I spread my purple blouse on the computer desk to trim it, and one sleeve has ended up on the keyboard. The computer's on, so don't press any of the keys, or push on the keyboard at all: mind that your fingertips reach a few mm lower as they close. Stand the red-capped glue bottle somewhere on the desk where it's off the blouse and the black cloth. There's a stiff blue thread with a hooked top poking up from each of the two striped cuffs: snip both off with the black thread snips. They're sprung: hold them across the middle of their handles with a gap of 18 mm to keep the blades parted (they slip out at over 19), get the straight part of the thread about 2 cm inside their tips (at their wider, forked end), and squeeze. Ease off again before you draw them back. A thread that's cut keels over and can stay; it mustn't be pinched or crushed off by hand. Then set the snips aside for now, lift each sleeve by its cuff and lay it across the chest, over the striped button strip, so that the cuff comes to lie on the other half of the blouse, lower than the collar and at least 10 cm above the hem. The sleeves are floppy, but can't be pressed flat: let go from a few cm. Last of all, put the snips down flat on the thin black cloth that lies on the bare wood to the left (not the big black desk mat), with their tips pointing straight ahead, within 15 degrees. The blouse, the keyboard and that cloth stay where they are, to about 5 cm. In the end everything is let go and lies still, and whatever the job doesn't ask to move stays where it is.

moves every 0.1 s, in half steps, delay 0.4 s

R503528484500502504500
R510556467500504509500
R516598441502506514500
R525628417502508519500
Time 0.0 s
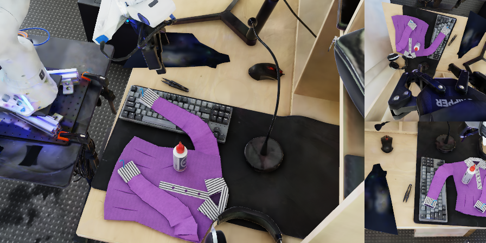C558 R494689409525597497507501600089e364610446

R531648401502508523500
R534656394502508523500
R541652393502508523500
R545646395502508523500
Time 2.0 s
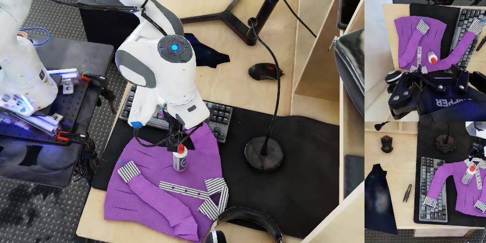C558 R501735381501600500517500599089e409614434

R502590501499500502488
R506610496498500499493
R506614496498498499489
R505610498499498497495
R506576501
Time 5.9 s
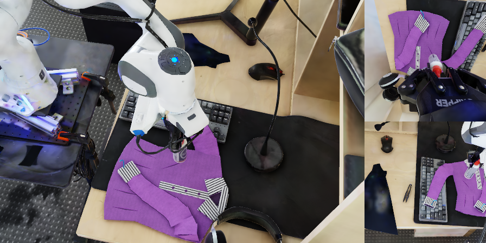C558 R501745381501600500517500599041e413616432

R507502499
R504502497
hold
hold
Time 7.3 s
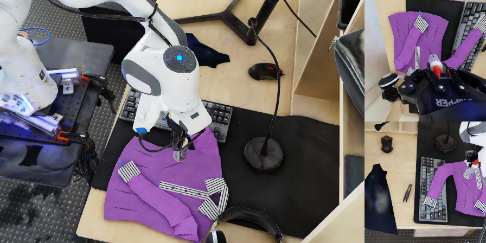C558 R504744386499600499517501598041e414616434

R548480670501512498490
R549490669501514498490
R551494668500514500490
R555498665500514500490
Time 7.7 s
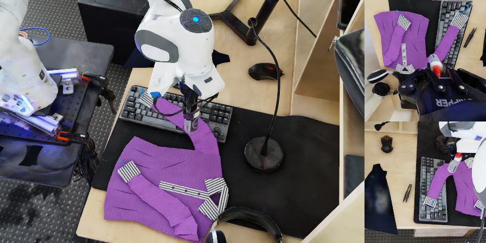C558 R513737410500600500520501598041e412615439

R561502666500514500490
R559524652500514500490
R558546640501514503490
R544582593501510503490
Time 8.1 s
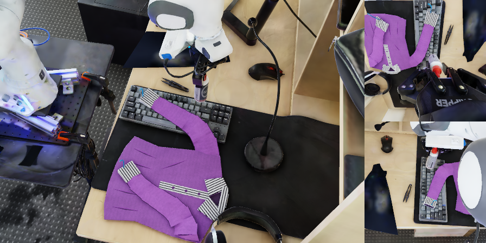C558 R520735437500600500526500596041e414615445

R534610554
R524612519
R520602505
R517578502
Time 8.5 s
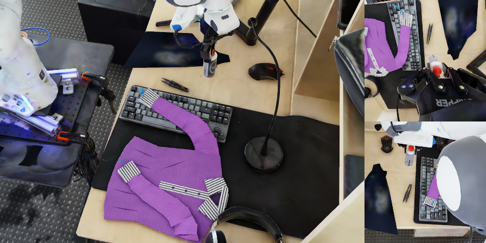C558 R526737457500600500532500595041e420618449

R516558503
R514532503
R513516504
R512504503
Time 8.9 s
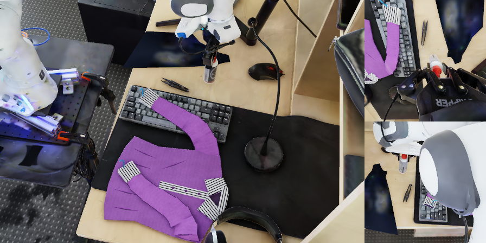C558 R528755461498600499534502594041e429624452

R512500503503500495490
R510500503
R507502504
R505502503
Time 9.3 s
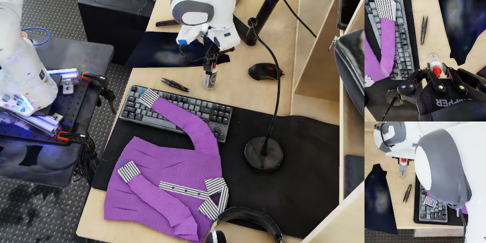C558 R529759461498600499533502594041e432627453

R501504503
R498504504
R496502503
R495502502
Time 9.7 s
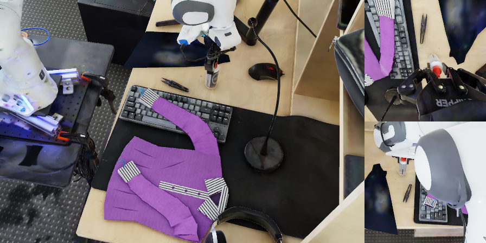C558 R530758461499600499534501594041e433627453

R495500502
R496500500
R496498500
R496498498
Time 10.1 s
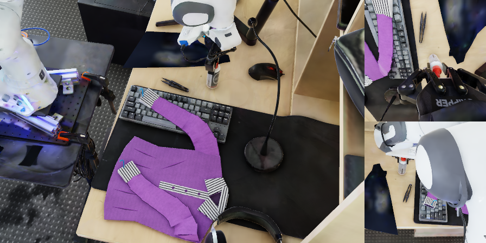C558 R531759462500600500534500594041e433627452

R498496499
R498496499
R498496499500500500534
R498496499500500500534
R498496499500500500534
R498496499500500500526
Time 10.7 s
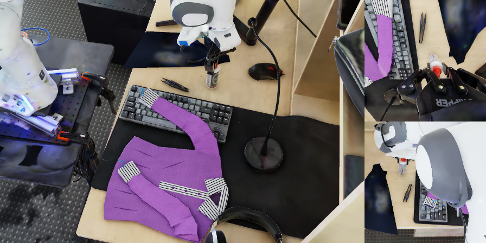C558 R530759462500600500534500594041e433627452

R497498501500500500517
R496500500500500500509
R478482505
R458464508
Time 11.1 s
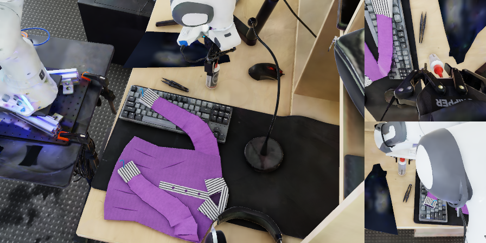C558 R530759462500600500534500594066e433627452

R424462514
R394466517
R370496505500512500475
R359524493500522500475
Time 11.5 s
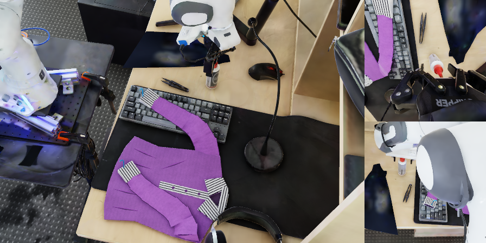C558 R529758462500600500534500594075e430625452

R371554481498528499460
R389572477498528499469
R429576481498522499477
R463574489498514499487
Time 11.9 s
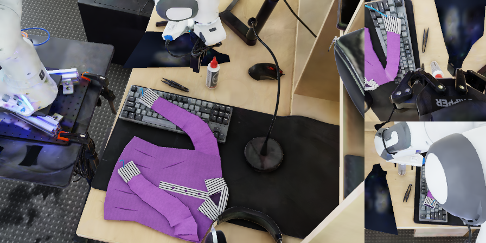C558 R514756463500600500536500593063e422620451

R491550496499508497500
R507532499499506497500
R513520500
R513512500
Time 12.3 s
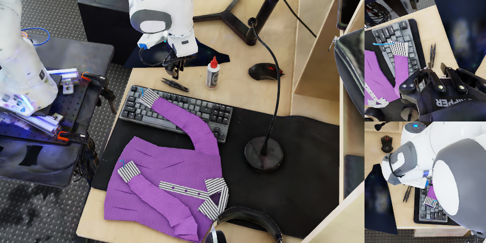C558 R500765460499600500545500589033e419617451

R513508500
R512508499
R511508501
R510508503
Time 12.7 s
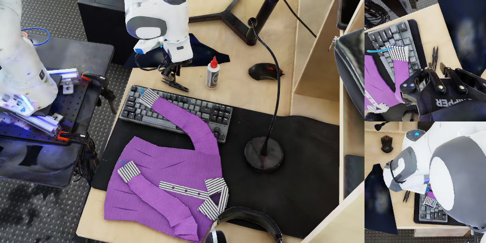C558 R498769460500600500546500589032e421619451

R509506504
R507504504
R506502501
hold
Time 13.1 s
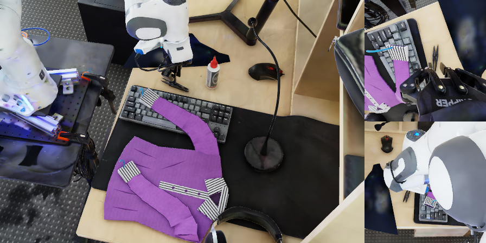C558 R499770459501600500548500588032e421619451

hold
hold
hold
hold
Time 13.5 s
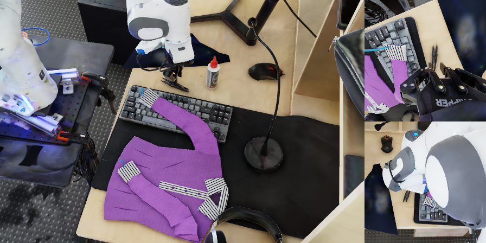C558 R500770460501600500548500588032e422620452

hold
R497498501
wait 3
R495514502
R494526504
R494528504
R496534505
R499534506500498500500
R501532507
R503528508
